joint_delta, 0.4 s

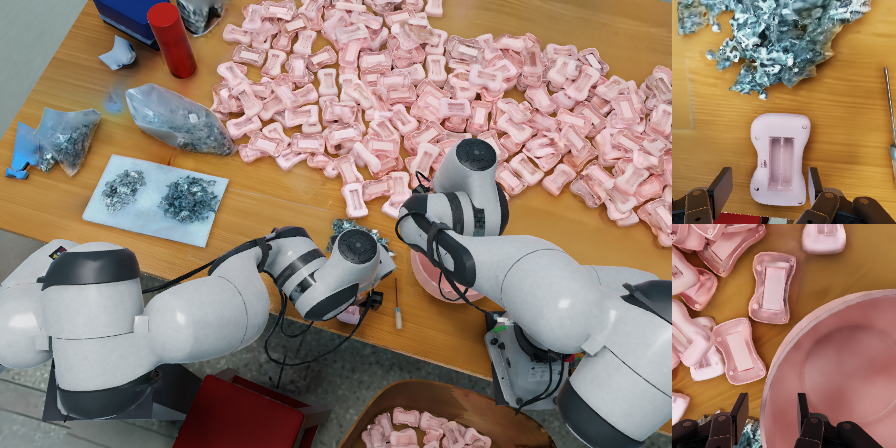R joints -4 -39 59 -170 54 140 53, 240 -263 108, 7 4 -100, -74 -67 -8, 45. L joints 52 -35 -134 -122 -41 139 -41, 77 -75 29, -2 2 -100, -23 -97 -1, 68. Camera -264 -29 1292, 39 -2 -92, -2 -100 1

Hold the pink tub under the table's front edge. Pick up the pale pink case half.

R495524505507506516493501 L518477484518490514506501
